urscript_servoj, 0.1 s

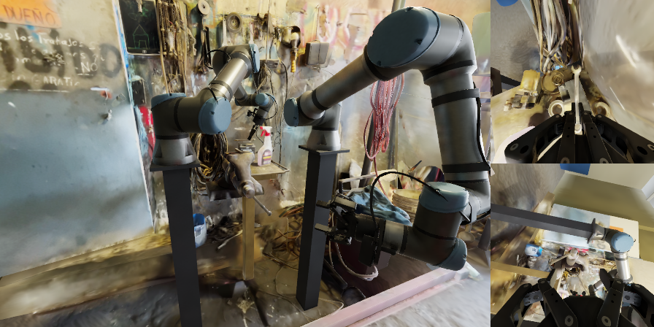R joints 93 -155 -95 -109 57 -282, -312 -68 59, 79 61 0, -12 16 98, 88. L joints -129 -148 -59 -73 114 -107, 582 -178 149, 17 42 -89, 91 -41 -2, 9. Camera -775 323 394, 91 -31 -29, -33 -95 0
servoj([1.6284, -2.7120, -1.6590, -1.9016, 0.9986, -4.9276]) # right
rq_move(0) # right
servoj([-2.2589, -2.5799, -1.0243, -1.2658, 1.9845, -1.8679]) # left
rq_move(228) # left

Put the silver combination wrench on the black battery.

servoj([-2.2607, -2.6603, -0.8849, -1.4005, 1.9961, -2.0395]) # left
rq_move(255) # left
